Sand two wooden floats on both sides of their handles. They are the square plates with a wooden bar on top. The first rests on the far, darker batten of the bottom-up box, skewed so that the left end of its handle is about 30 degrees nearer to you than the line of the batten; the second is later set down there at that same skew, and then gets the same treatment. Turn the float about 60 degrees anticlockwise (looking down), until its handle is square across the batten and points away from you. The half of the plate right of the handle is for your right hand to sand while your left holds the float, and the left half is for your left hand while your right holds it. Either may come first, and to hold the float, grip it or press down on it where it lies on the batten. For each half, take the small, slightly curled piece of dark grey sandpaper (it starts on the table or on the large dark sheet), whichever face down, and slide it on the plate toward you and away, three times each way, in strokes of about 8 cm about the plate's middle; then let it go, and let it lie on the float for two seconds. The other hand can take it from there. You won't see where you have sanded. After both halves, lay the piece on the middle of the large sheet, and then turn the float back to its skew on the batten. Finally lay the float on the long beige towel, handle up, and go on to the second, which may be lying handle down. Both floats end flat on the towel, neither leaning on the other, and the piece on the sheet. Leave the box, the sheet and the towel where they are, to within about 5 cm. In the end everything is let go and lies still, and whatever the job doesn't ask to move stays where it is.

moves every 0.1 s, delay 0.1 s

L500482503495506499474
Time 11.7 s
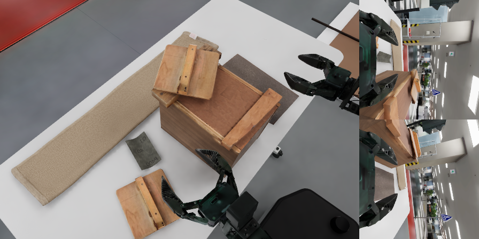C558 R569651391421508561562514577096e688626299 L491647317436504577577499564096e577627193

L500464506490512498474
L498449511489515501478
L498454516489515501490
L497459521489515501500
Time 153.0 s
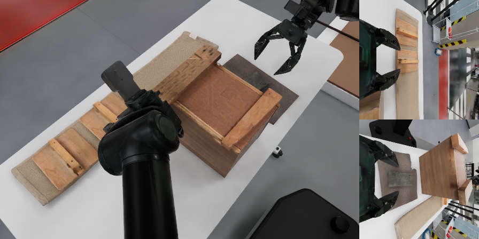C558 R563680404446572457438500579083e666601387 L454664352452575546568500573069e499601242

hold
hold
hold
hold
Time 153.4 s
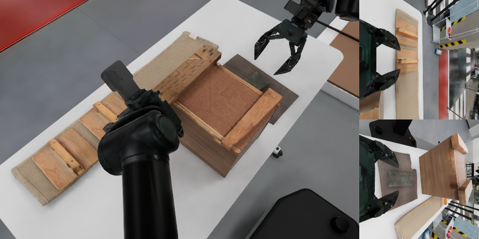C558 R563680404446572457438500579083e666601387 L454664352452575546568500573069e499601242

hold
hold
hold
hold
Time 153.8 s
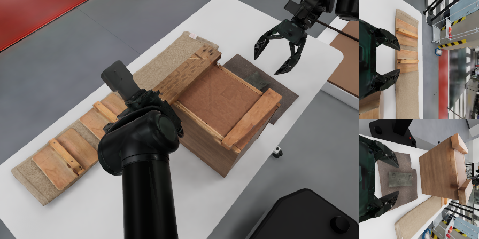C558 R563680404446572457438500579083e666601387 L454664352452575546568500573069e499601242

hold
hold
hold
hold
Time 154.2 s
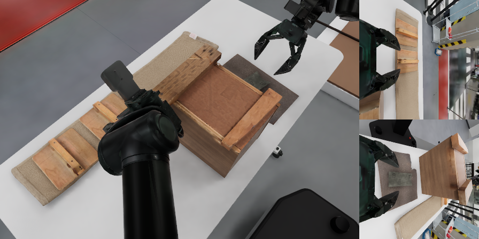C558 R563680404446572457438500579083e666601387 L454664352452575546568500573069e499601242

done
